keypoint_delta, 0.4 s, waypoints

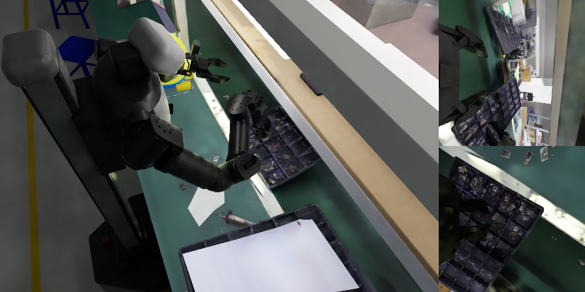R 209 1063 931, 35 92 17, 46 -33 82, 24. L 49 950 1216, 96 26 9, 9 2 -100, 92. Camera 1175, 0 78 63, 100 0 0

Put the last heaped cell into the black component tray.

R461511381480506489446517511
